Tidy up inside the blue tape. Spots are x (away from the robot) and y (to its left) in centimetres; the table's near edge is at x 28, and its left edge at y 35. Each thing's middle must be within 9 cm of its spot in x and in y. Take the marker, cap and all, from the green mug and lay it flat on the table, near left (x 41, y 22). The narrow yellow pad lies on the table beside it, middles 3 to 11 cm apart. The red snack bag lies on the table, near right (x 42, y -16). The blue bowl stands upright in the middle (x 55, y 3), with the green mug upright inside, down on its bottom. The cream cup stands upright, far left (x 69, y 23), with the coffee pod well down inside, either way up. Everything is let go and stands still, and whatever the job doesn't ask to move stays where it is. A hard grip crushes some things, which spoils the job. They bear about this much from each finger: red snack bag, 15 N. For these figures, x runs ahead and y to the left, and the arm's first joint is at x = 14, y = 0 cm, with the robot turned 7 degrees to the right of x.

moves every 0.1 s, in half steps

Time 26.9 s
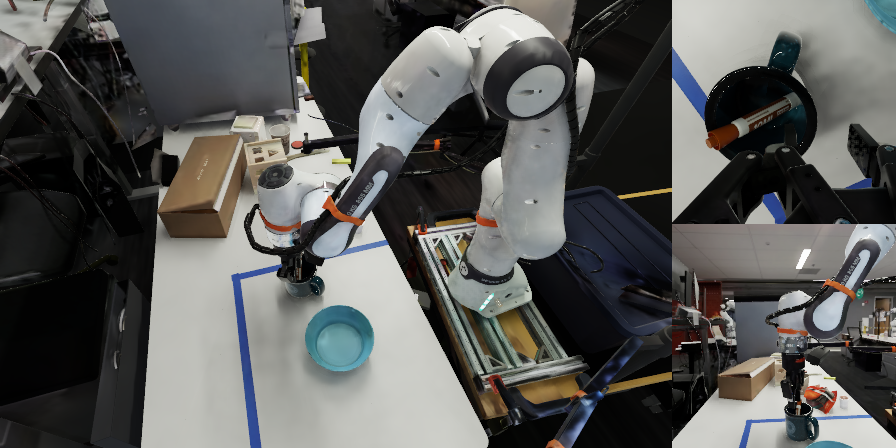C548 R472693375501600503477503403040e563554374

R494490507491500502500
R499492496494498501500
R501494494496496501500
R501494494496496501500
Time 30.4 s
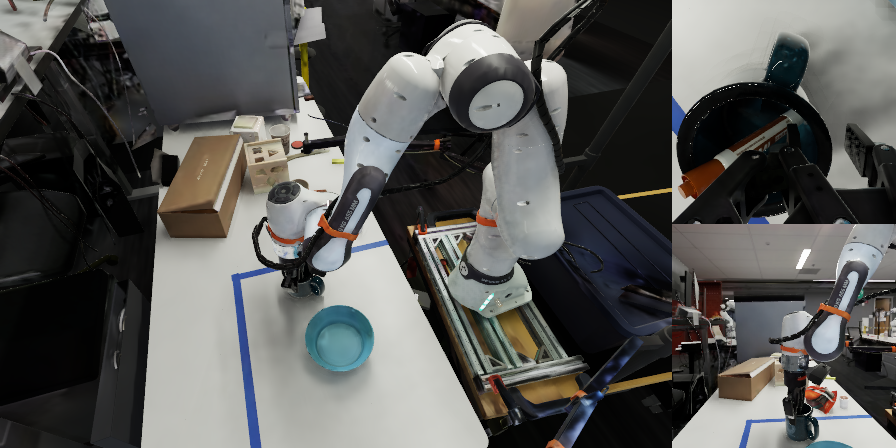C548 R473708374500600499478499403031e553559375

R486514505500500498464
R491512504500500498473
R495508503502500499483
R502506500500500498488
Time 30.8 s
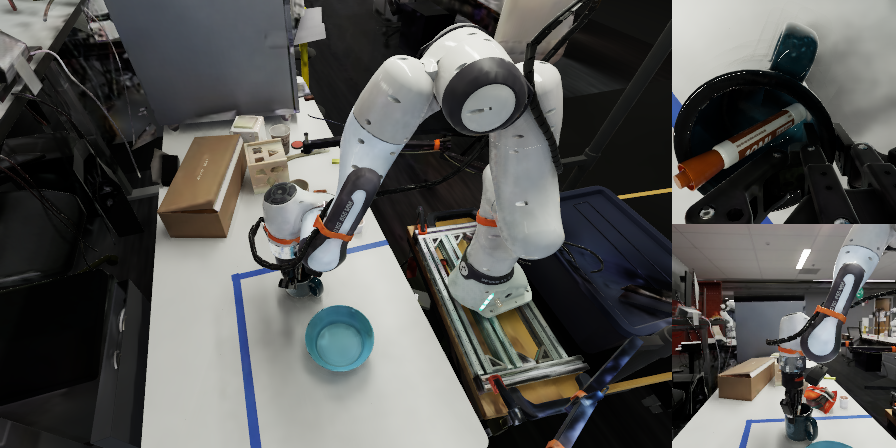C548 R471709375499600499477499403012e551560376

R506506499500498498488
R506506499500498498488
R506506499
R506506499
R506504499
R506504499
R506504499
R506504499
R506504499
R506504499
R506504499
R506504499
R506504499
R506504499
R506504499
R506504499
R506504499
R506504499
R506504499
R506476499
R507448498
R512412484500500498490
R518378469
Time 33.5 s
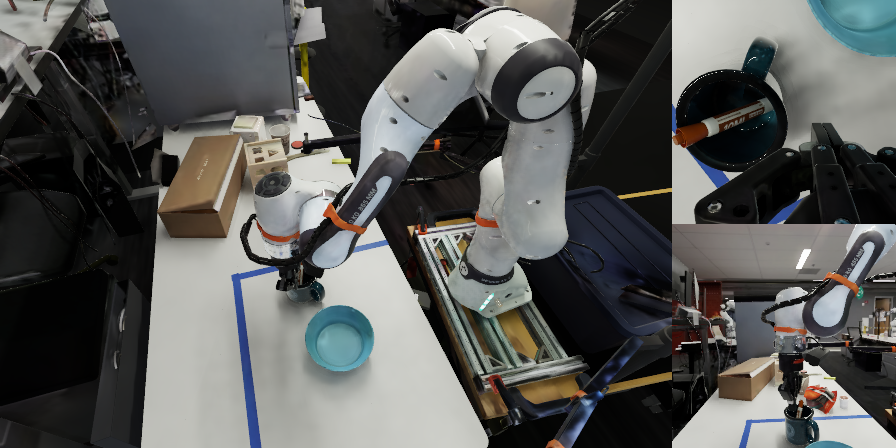C548 R474691360502600500478500403000e565553372

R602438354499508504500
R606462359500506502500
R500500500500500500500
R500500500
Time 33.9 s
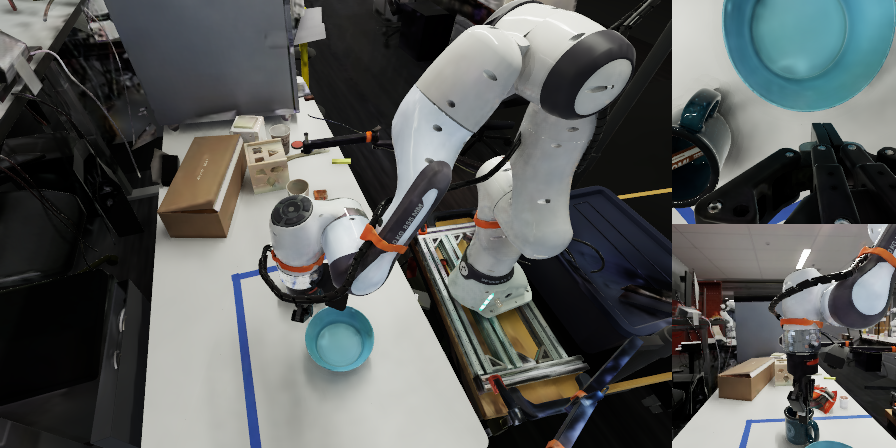C548 R483688343502600500479501402000e572550368

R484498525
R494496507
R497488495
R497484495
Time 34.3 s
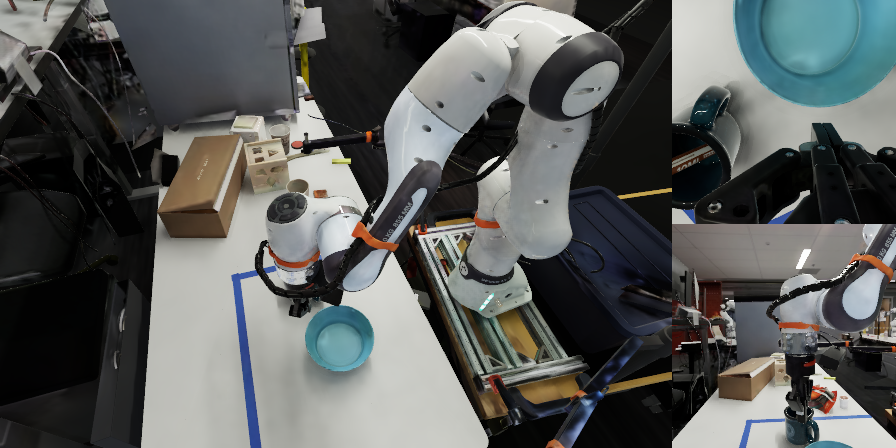C548 R482689346503600500477501403000e570551369

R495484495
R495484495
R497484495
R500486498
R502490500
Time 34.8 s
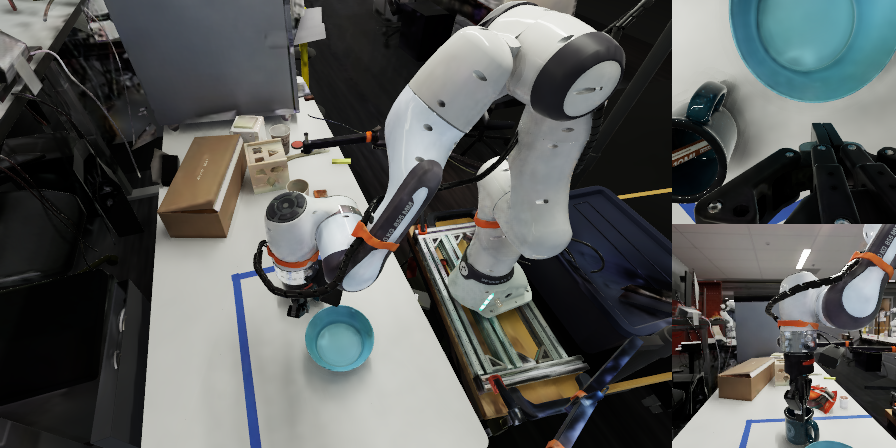C548 R481688345502600500478500402000e571551369

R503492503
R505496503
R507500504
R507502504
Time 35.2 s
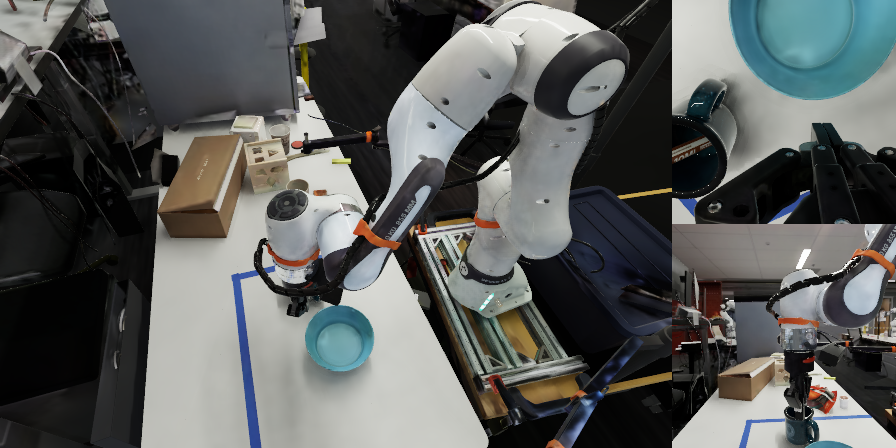C548 R481687345501600500478500402000e572550369

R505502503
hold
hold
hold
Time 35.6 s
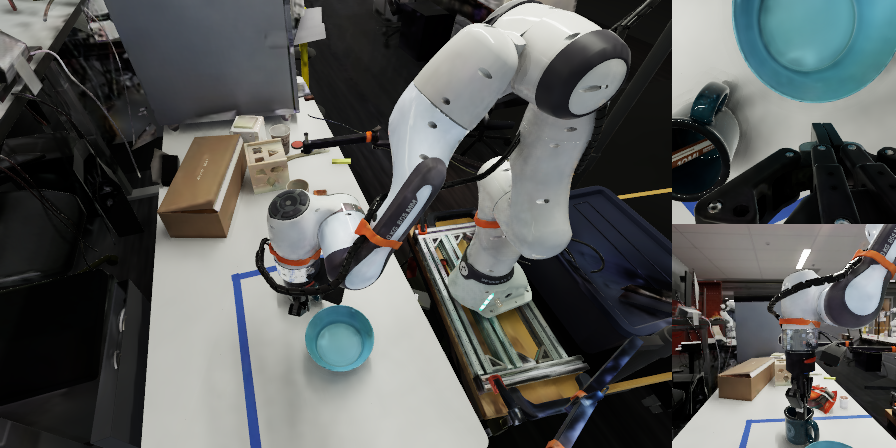C548 R482687345502600500478500403000e572550369

hold
R489506520500502500538
R479510544500506498538
R464518582500512500534
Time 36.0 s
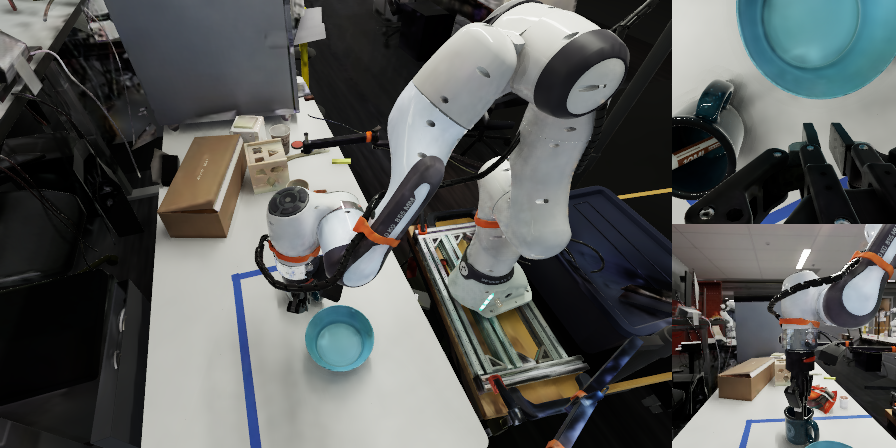C548 R481687348501600500475500403017e572550370

R449526609500514500525
R443530616500514500516
R441534607500512500507
R447532582500508500500
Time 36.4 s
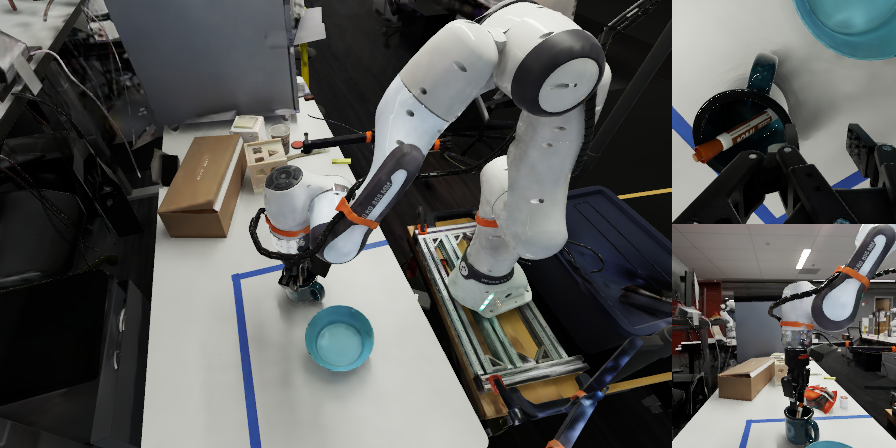C548 R476689365500600500467500406038e569551373

R453528558500506500500
R464522530
R472518514
R479514503
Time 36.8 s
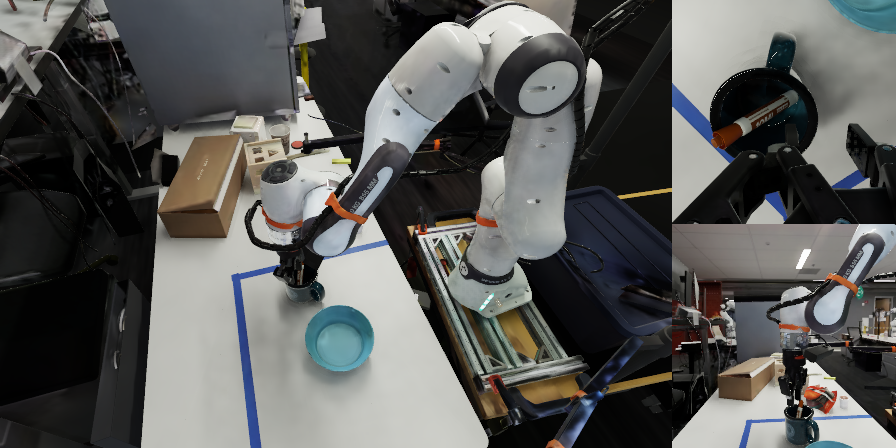C548 R473691371499600500464500407038e566553374

R483512502
R485512503
R485512503
R485512503
R489510502
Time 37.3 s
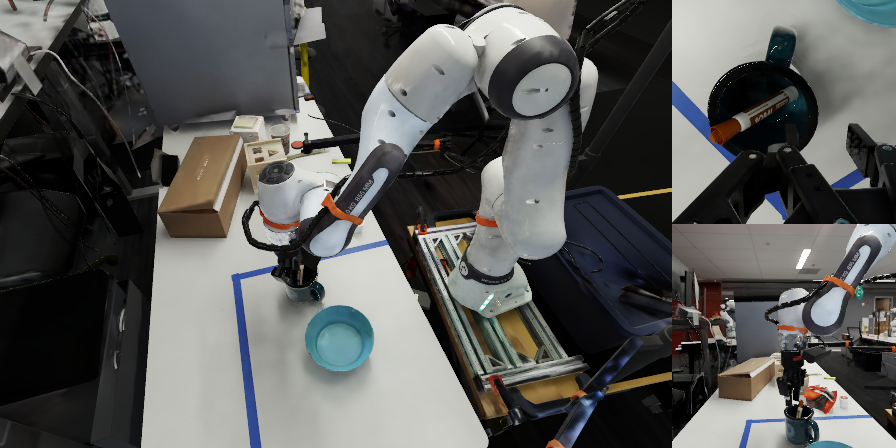C548 R471692371499600500465500406038e564553374

R494506499
hold
R501498496
R502496499
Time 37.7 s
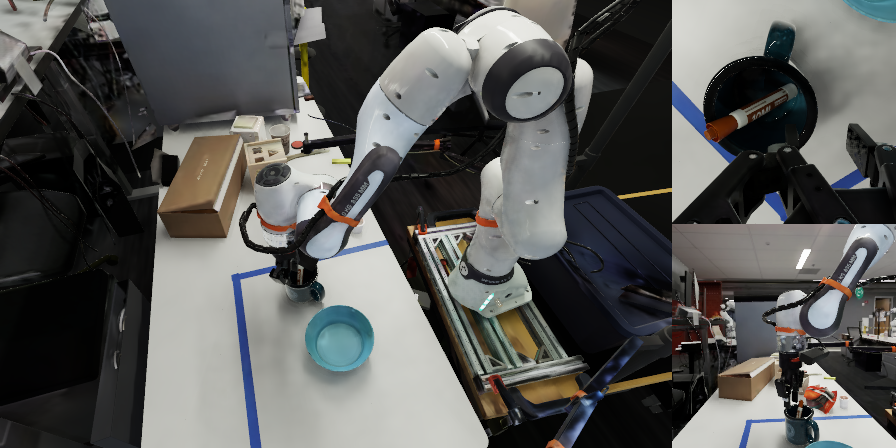C548 R470693371500600500465500406038e562554374

R504496499
R504496499
R504496499
R504496499
R504496499
R504496499
R506496499
R506510501
R508522502
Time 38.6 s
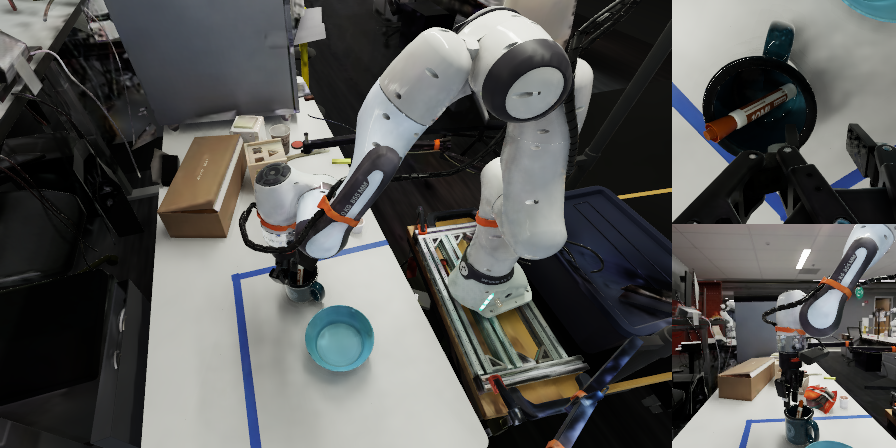C548 R470693371500600500465500406038e562554374

R508540502
R505556503
R501568502
R498572501
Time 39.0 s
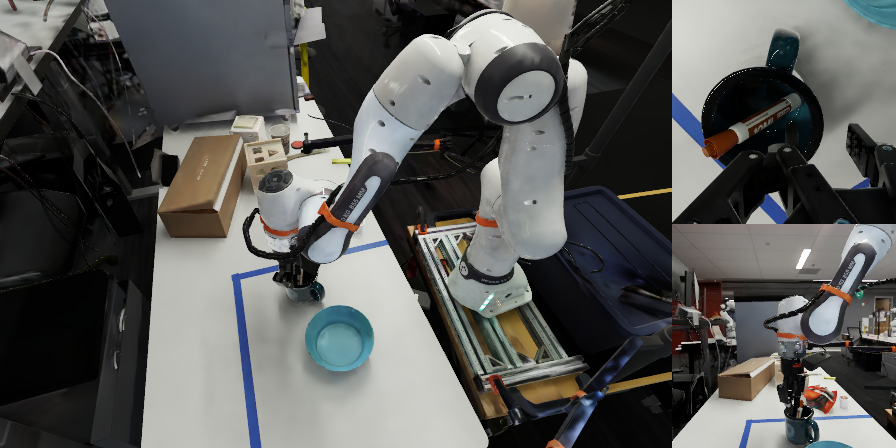C548 R472698371501600500465500406038e559555374

R496570501
R494564501
R492554500
R492546500
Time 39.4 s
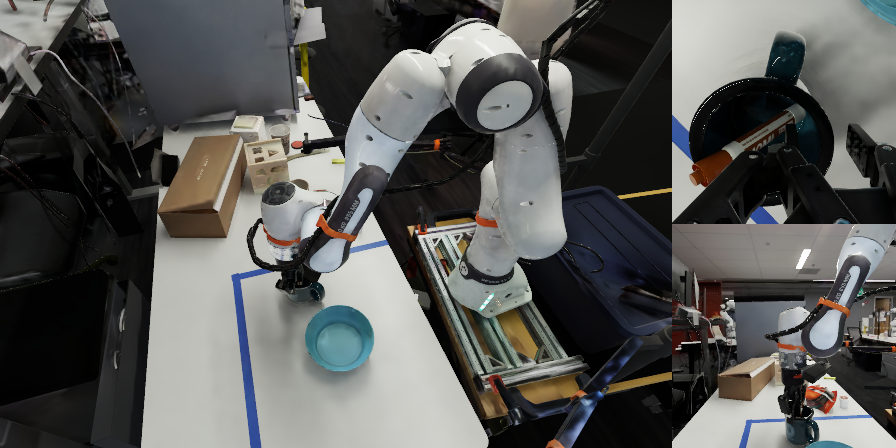C548 R472706371502600500465500406038e554558374

R490532500
R490522500
R487516501
R487512501
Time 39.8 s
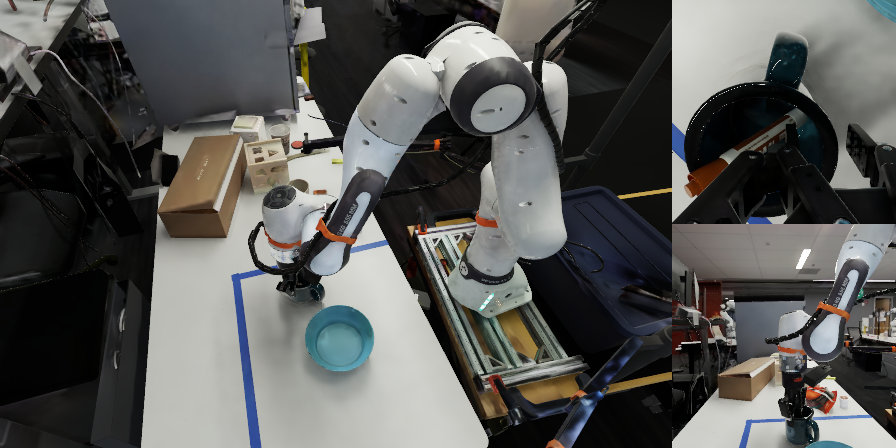C548 R473708371502600500465500406038e553559374

R488512499500498502462
R488512499500498502462
R490512500500498502466
R494510501500500502476
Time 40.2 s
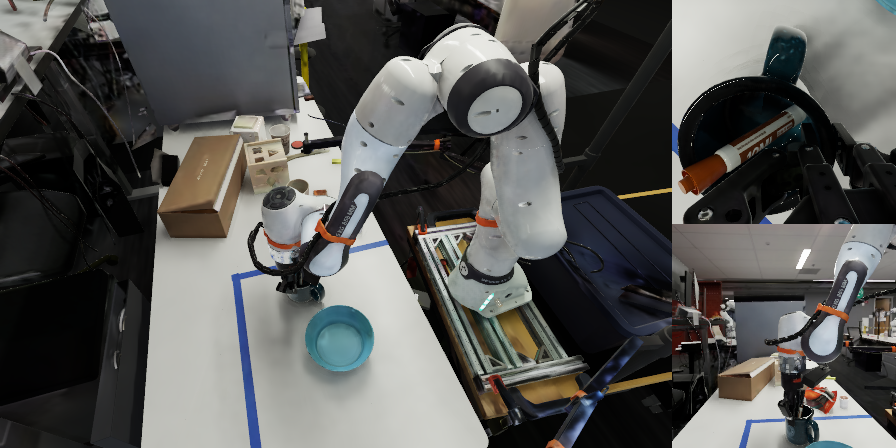C548 R471709371500600500466500406014e552560374

R498506500500500500485
R502506500500500500488
R502506500500500500488
R502506500500500500488
R502506500
R502506500
R502506500
R502506500
R502506500
R502506500
R502506500
R502506500
R502506500
R502506500
R502506500
R502506500
R502506500
R502506500
R502506500
R502506500
R502506500
R502476499
R502446499
R509400490
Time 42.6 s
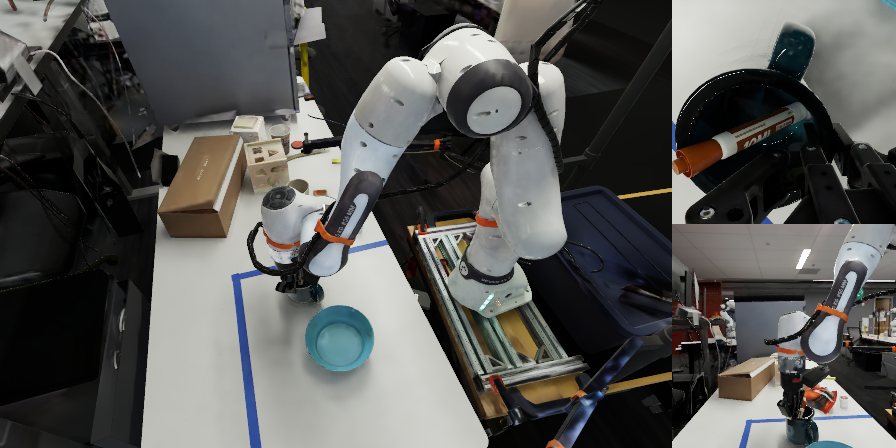C548 R471708371500600500466500406012e553559374

R513356482500502498490
R528340460500504498490
R543338443500506500490
R570368408500510500490
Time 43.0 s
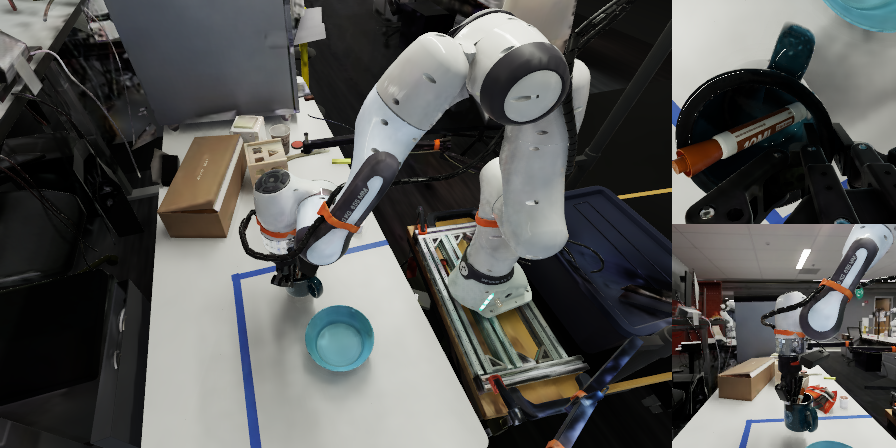C548 R471693366501600499466500406012e562554372

R596400384500512500490
R616434364502508500490
R622456357
R614476371502502500490
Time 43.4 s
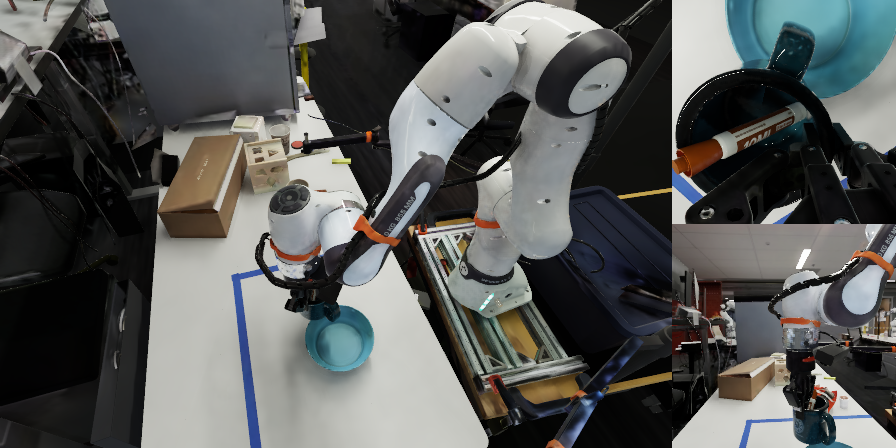C548 R484687344502600499465500406012e573550369

R601488389501500502490
R577492422
R556490446503504505490
R533482475503506505490
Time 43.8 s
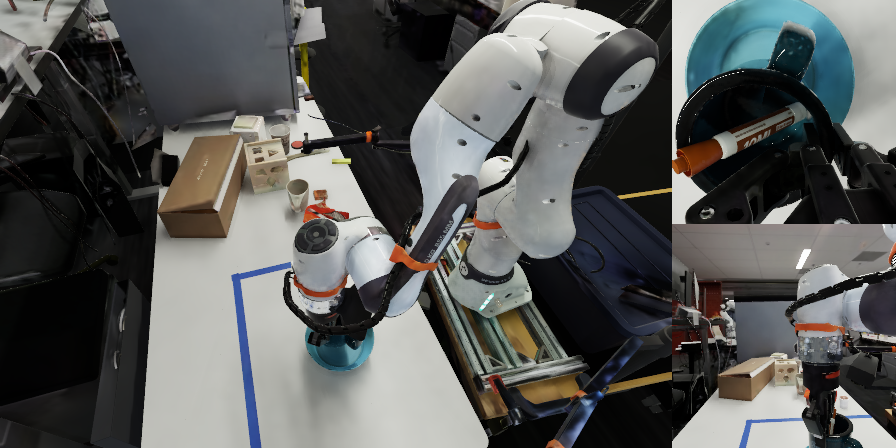C548 R496691329503600499468500405012e576549366

R516474494503506505490
R507470504502506507490
R504468507502506507490
R504468507502506507490
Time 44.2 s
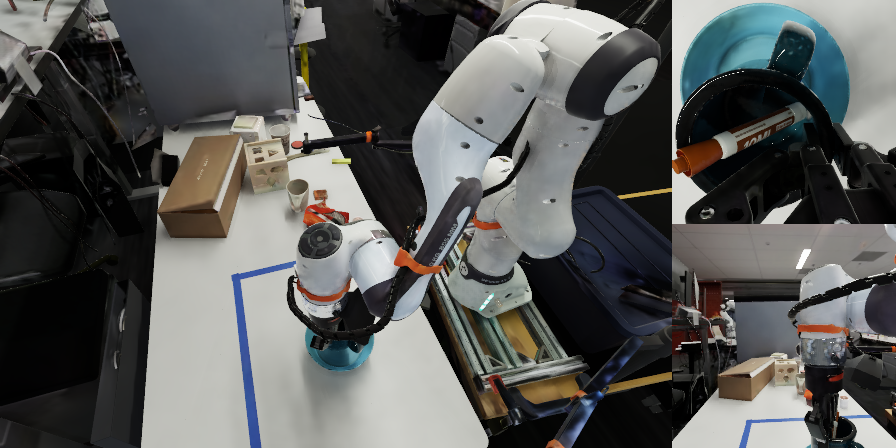C548 R496691328503600499467500406012e577549366

R506470508503504505490
R504470507503504505490
R504474507
R504480507
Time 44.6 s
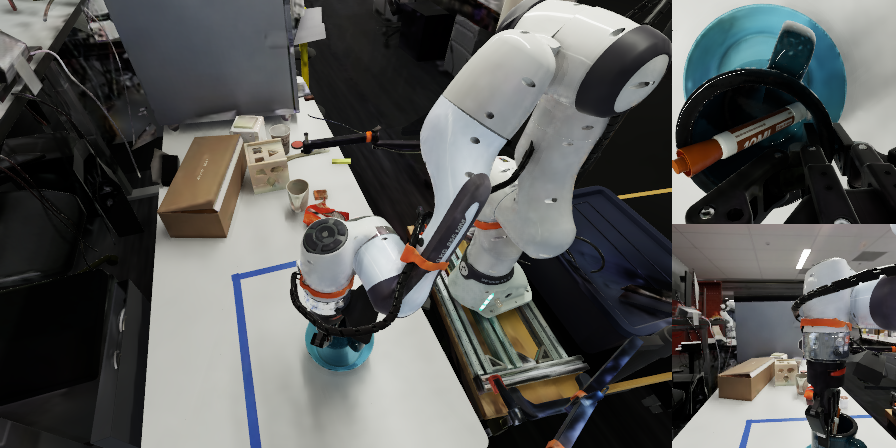C548 R497688329500600499465499406012e580548367

R504490507
R503498505
R499502504
R498504501
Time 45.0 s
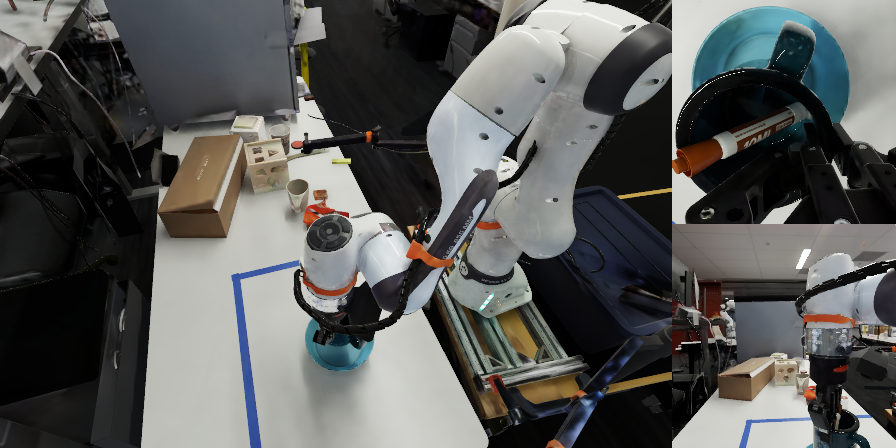C548 R498687330500600500465500406012e582548367

R496504499
R497504497
R497504495
R497504495
R495504497
R495504497
R495504497
R495502497
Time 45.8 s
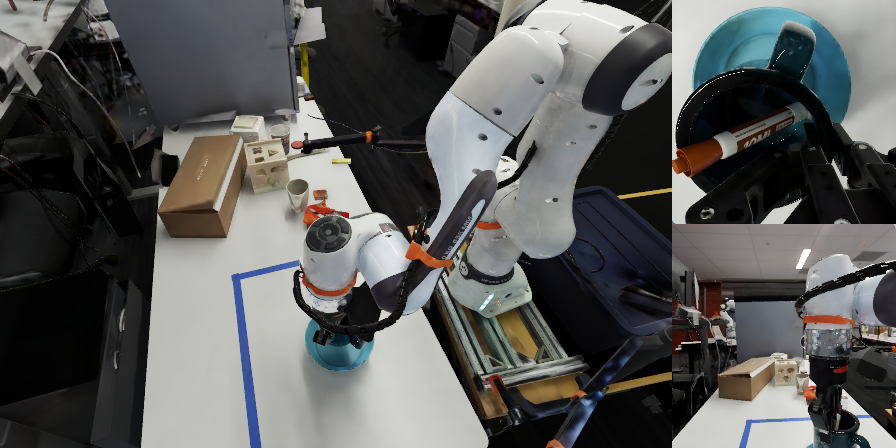C548 R498687329500600500465501406012e581548367

R496502499
R496500499
R498512500
R500524500
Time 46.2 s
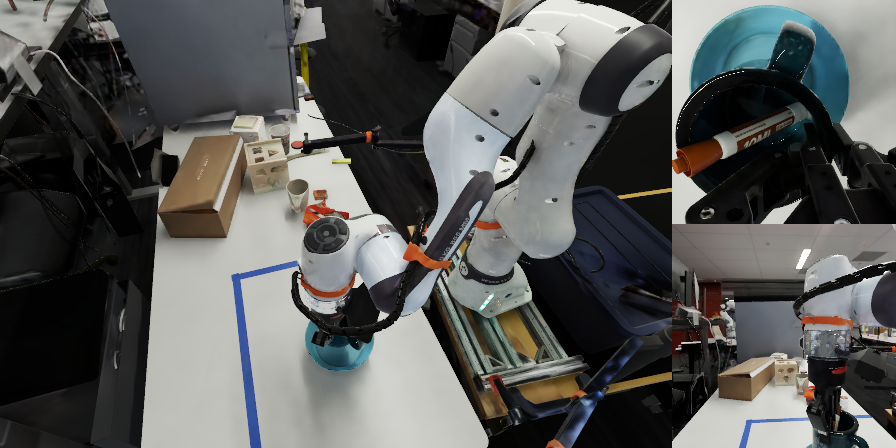C548 R497688329501600500465501406012e580548367

R500540502
R498550500
R496558499
R496560499
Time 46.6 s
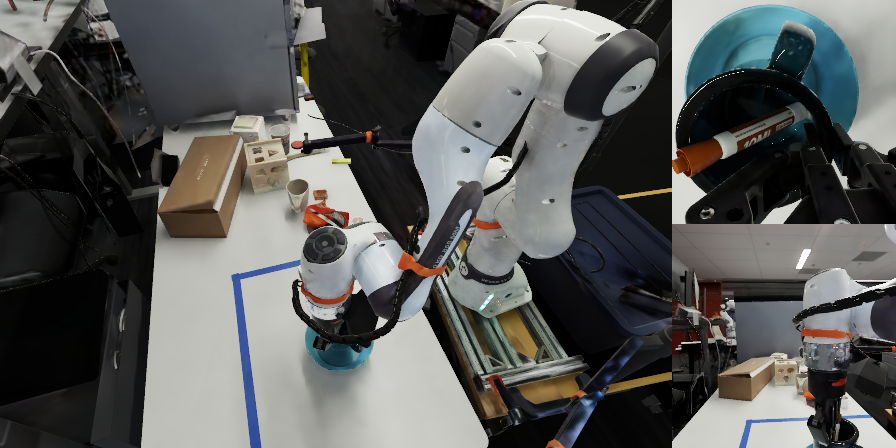C548 R497694329502600501466502406012e575550366

R496560499
R498556500
R498550500
R496546501
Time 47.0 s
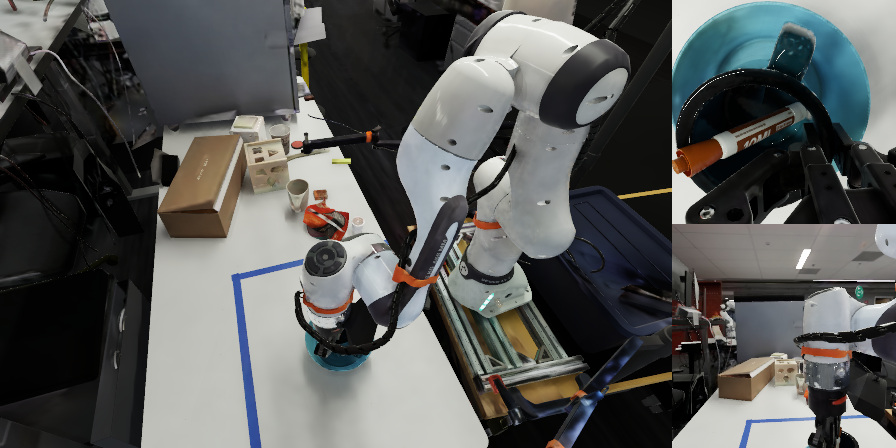C548 R498702329502600501466502406012e568552364

R496538501
R496532501
R496522501
R496512499
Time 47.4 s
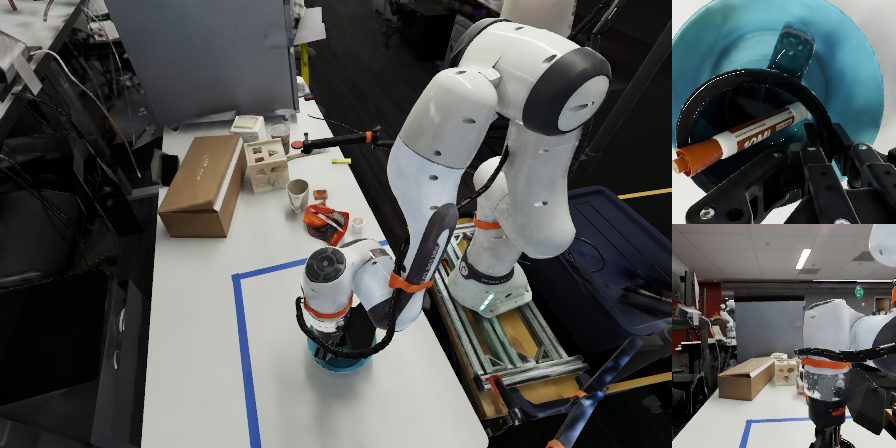C548 R498707329502600501466502406012e564554364

R496506499
hold
R498500500499502506526
R498500501499502504526
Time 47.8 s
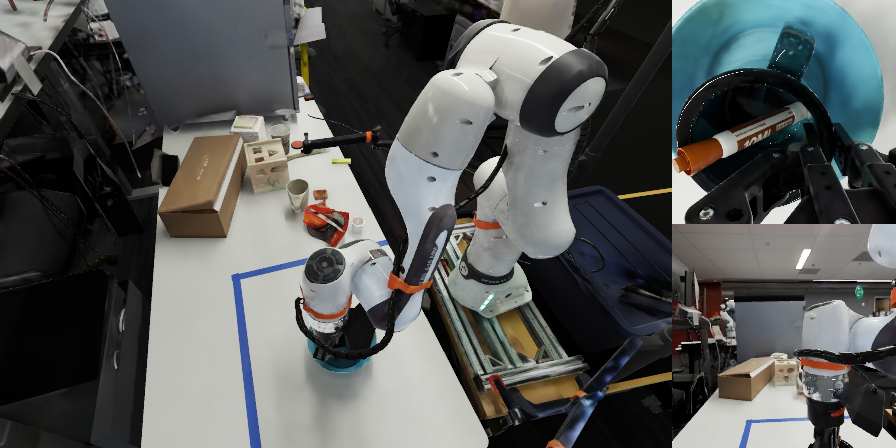C548 R497707329502600501466501406018e563554363

R502500500499500504525
R506502501500500502515
R508502502500500500506
R510504502
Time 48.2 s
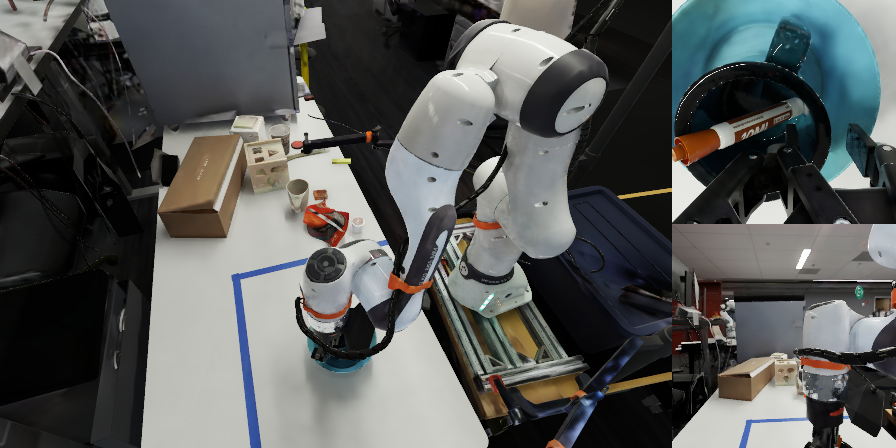C548 R496707329500600500465500406038e563554363

R509502504
R505502503
R504500501
hold
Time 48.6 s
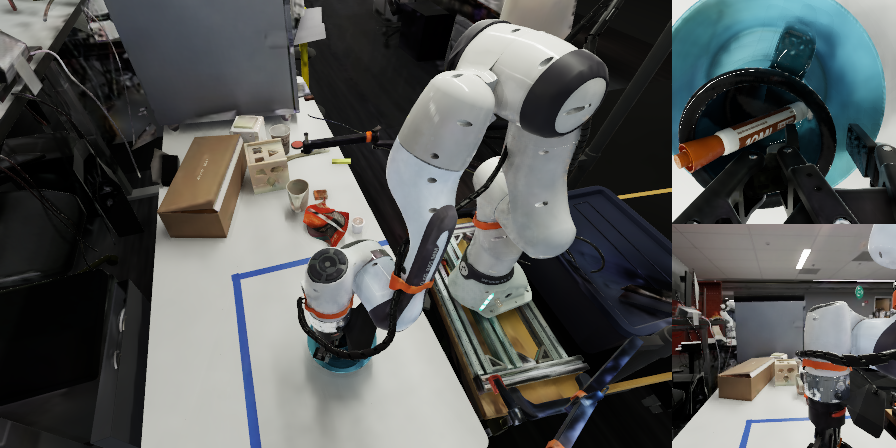C548 R497707329501600500465501406038e564554363

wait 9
R502480500
R502460500
R502442500500498500500
R506430501499496498500
R512438503500480492500
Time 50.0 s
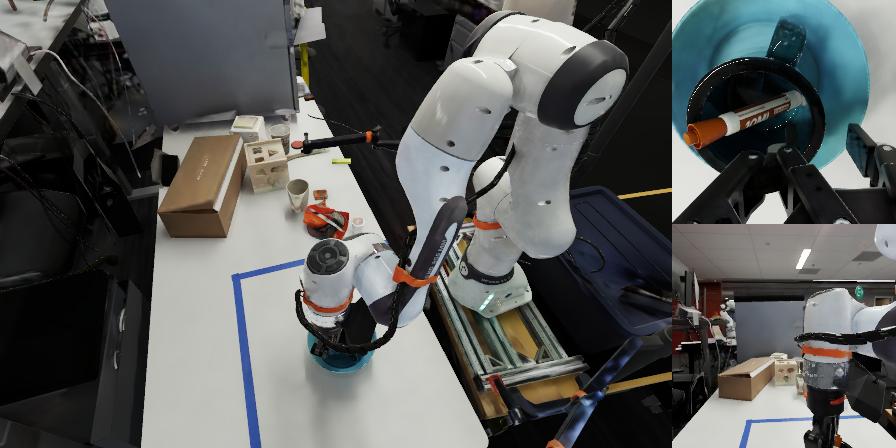C548 R496700329499600500465500406038e569552364

R513452507501466486500
R514466512505444479500
R509474513507426473500
R505480512507414471500
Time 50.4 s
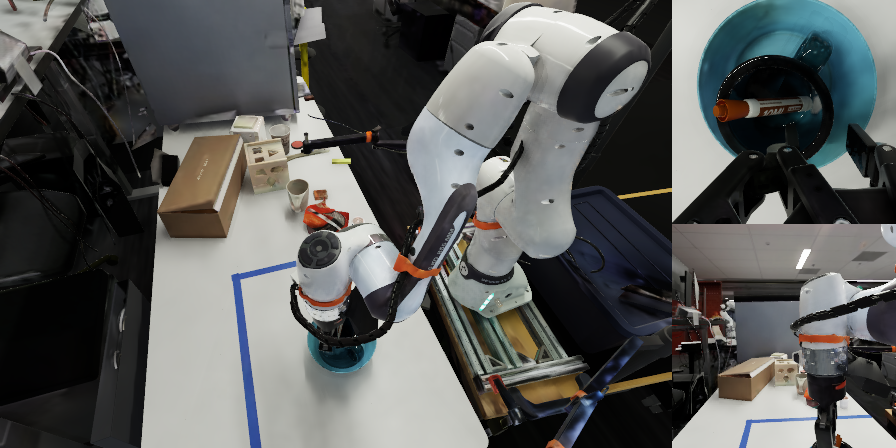C548 R499694331507600504492505400038e574550365

R499484512510406469500
R497490514511402470500
R494494515513400470500
R492500515513400470494
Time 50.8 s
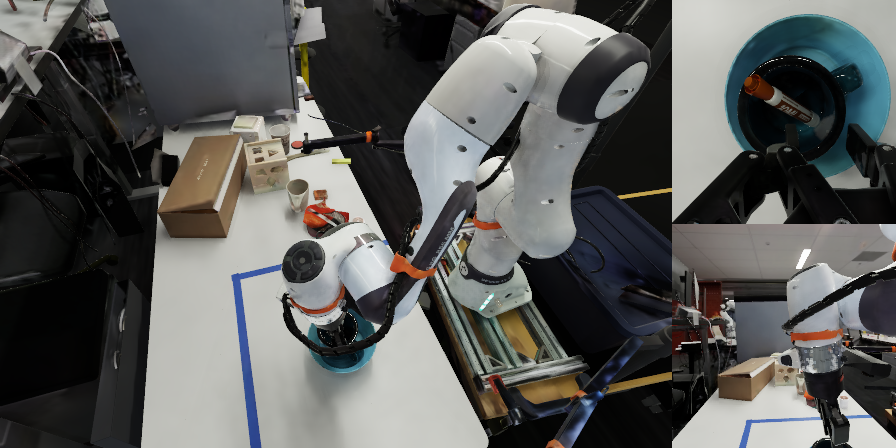C548 R501691334515597516539509408037e573550365

R490502514513402470494
R491504512512404468500
R491504510512406468500
R490504508511416470500
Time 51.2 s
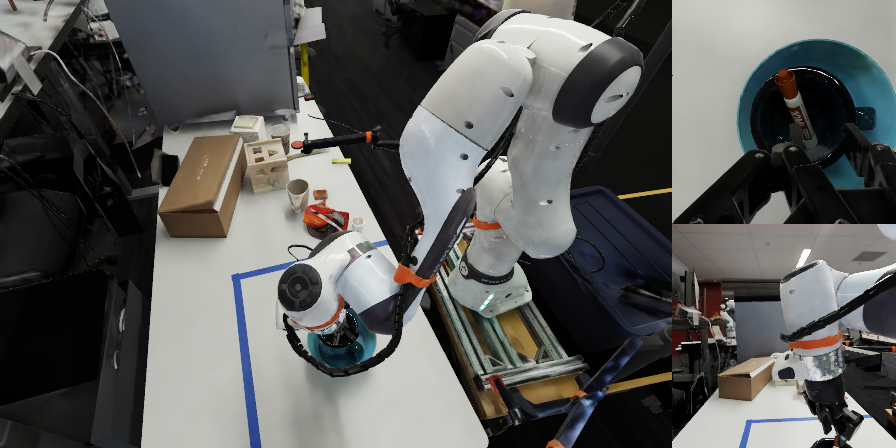C548 R502690337517594531577507437032e571551363

R488504505511426474500
R488504505509442480500
R487504503508454483500
R487504501507468487500
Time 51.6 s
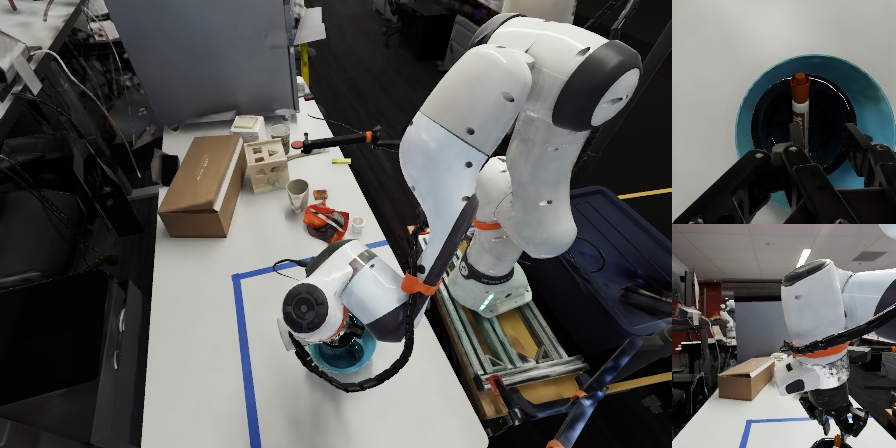C548 R502690338514591539592502460032e570552362

R486504499504480491500
R486506499504488493500
R484506498502492492500
R484506498501492494500
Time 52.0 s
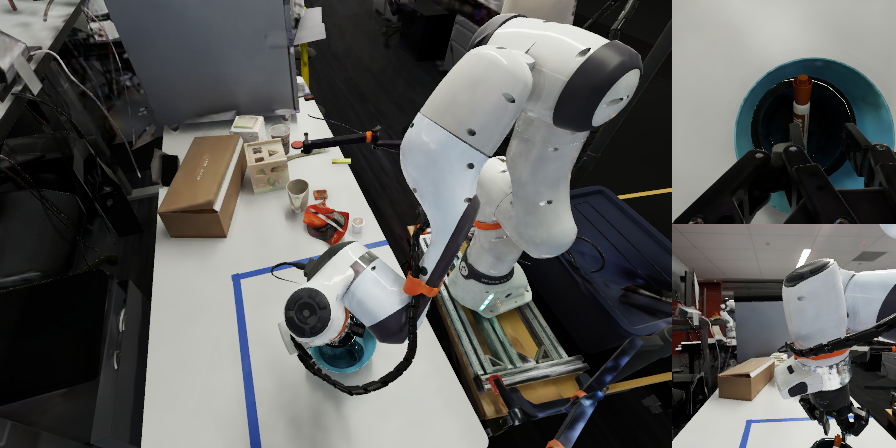C548 R502690338514590540593502465032e569552362

R484506496501494494500
R486506497501496494500
R490506498
R494504499
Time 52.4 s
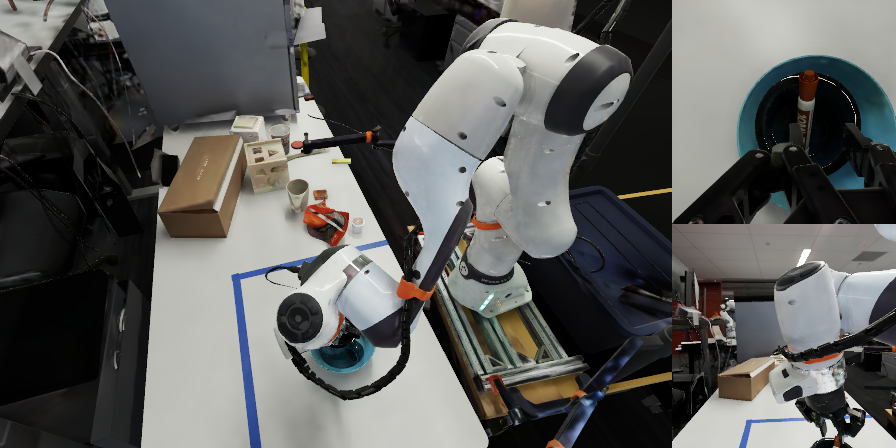C548 R501691337515590541594499467032e567553361

hold
hold
R501496502
R503496503
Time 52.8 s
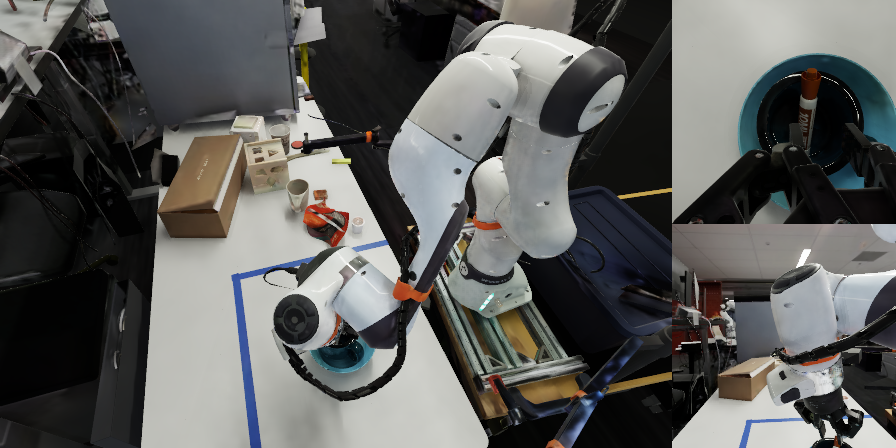C548 R500691337516590541594499467032e566554361

R503496503
R503496503
R503496503
R503496503
R503496503
R506508508
R509518513
R512534519
R511546521
R509556521497498503500
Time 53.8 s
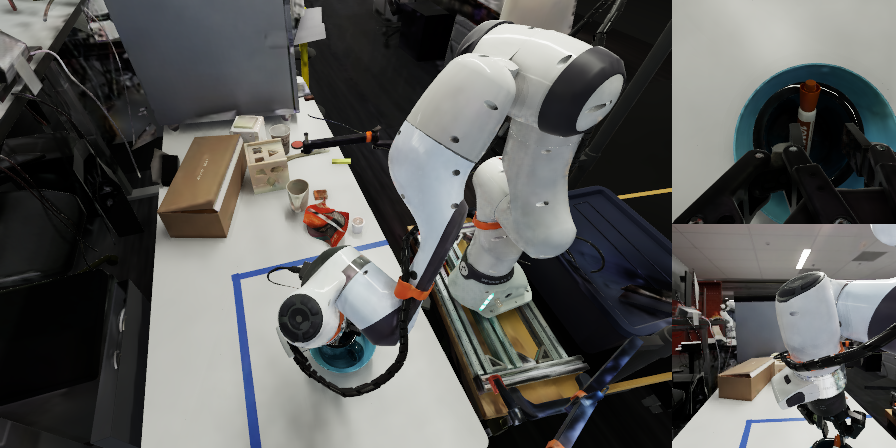C548 R502693340516589543595498468032e565554362

R507564520
R506566518
R504566517
R503562515497506503500
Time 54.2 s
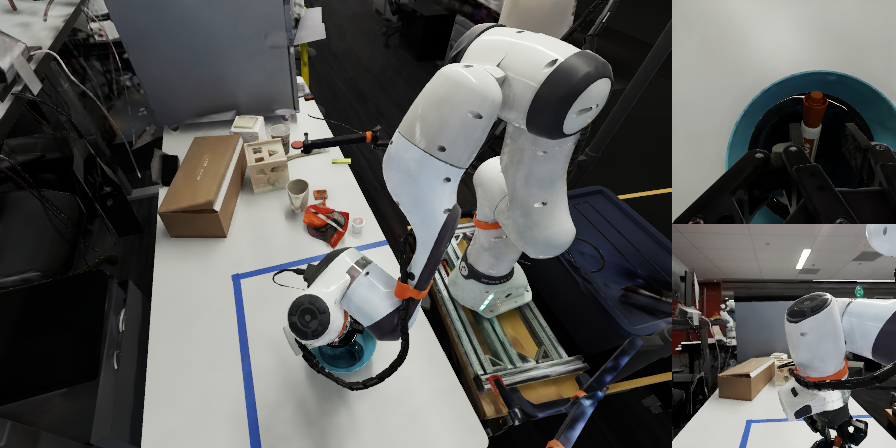C548 R504700344515589543595498470032e563555362

R501558513497506503500
R500552508499506504500
R501546506499506506500
R500536502499506506500
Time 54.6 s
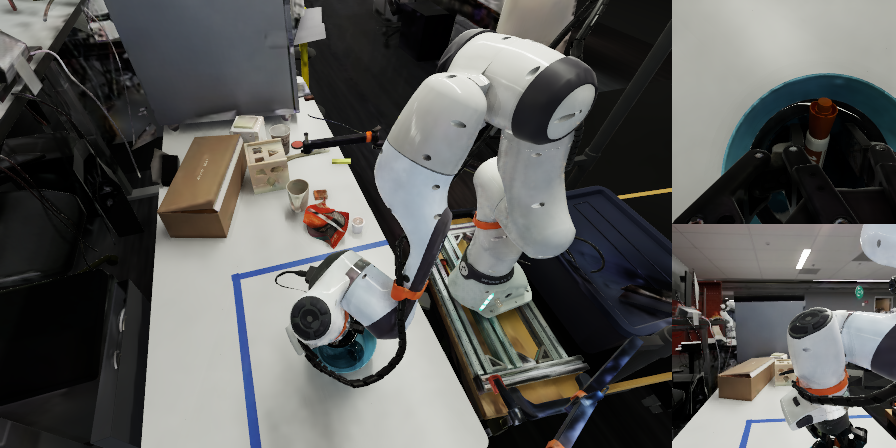C548 R504705346515589543595498470032e560556362

R500528500497506503500
R500524498497504503500
R500520498497504503500
R500520498497504503500
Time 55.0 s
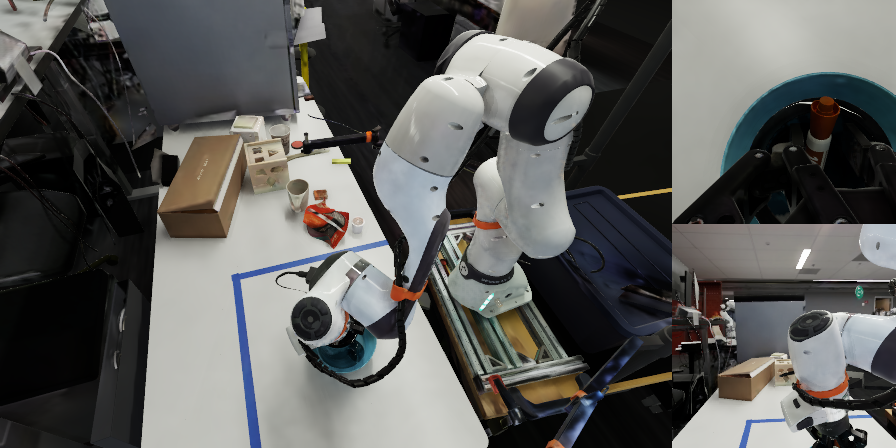C548 R504706346515589542595498469032e559557361

R500520498499504504500
R500518500499504504468
R500512498500504502468
R501506496500502502472
